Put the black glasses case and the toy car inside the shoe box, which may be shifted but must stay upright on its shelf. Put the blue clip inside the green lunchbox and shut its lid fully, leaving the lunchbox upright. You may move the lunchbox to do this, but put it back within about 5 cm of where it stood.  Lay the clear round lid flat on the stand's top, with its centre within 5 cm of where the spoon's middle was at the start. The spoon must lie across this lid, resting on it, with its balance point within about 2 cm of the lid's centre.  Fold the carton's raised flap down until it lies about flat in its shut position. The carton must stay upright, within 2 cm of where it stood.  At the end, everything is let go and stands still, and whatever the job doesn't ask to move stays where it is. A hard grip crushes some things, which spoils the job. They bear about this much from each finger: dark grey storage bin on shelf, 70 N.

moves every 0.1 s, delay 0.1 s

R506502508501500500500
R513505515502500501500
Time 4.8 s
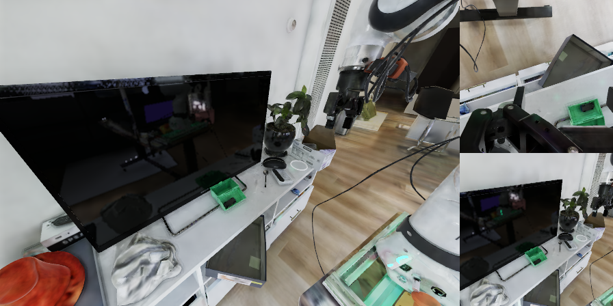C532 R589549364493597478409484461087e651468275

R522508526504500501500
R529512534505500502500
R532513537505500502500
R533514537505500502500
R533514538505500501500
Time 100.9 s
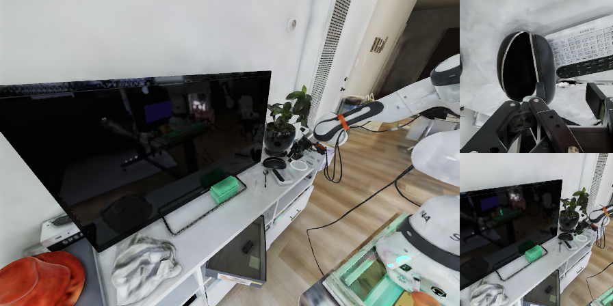C532 R599639455453588511481502402049e677515368

R505492513503499502500
R505494511503500502500
R504497507
R501499503
hold
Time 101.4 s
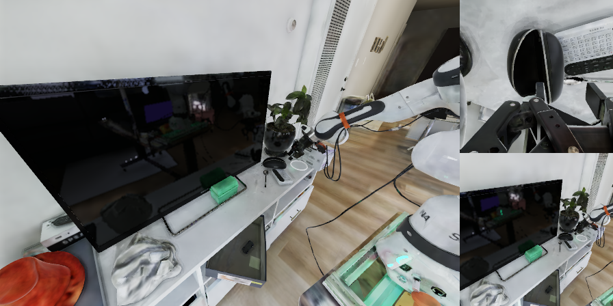C532 R600637458452587513481505402049e679516368

R498500500
hold
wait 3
R496507502500498499500
R493514504500497499500
R488524506500495499500
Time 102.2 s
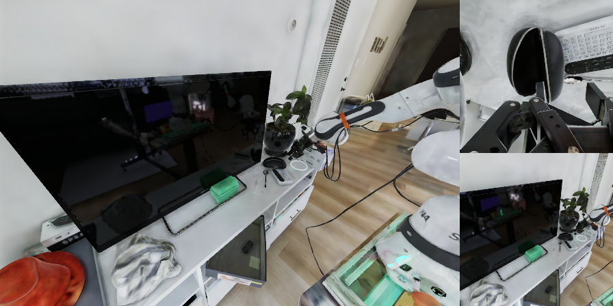C532 R599638459451586513483505402049e678519369

R485532507500494499500
R485535507499495499500
R486535507499497499500
R488532506
R490529506
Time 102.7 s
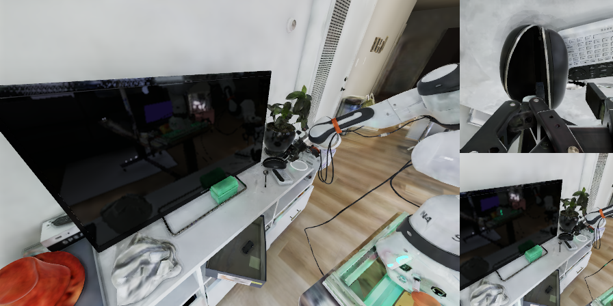C532 R593648460449586510487504401049e675525373

R494521505
R498513505
R501508505
R503505504
R503505503
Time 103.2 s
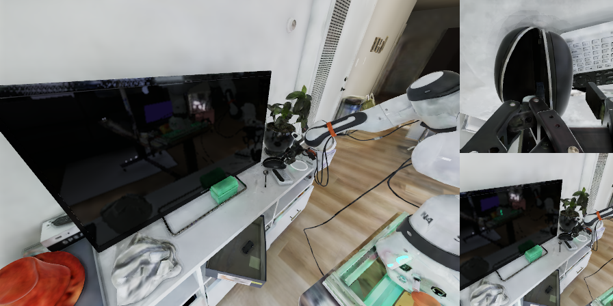C532 R591651461449586510487503401049e673529375

R502505502
R502505501501499498460
R501504501501499498460
R500502500501500499460
R500501500500500500463
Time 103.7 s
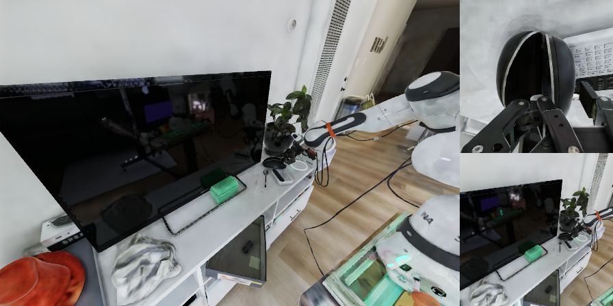C532 R592653461451587510489505401026e673529375

R500500500500501500473
R500499500500501500483
R500499500500501500492
R500499500500501500495
R500499500499501500495
